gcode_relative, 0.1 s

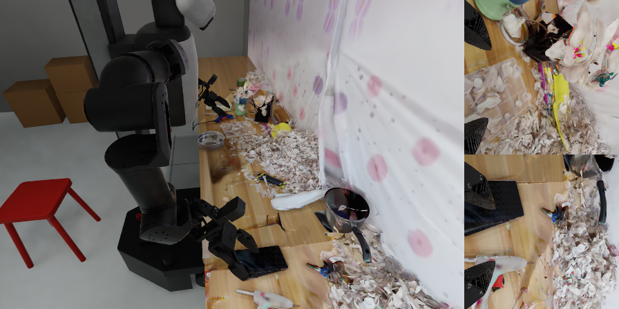R 233 -582 79, 68 -26 -68, -26 -96 12, 75. L 266 337 94, 78 -22 -58, -28 -96 -2, 92. Camera 115 -909 742, 10 79 -61, 99 -13 0

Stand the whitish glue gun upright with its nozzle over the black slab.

T1 G91 G1 X-7.6 Y-5.6 Z0.9 A-1.1 B-3.2 C-2.3 S65.0
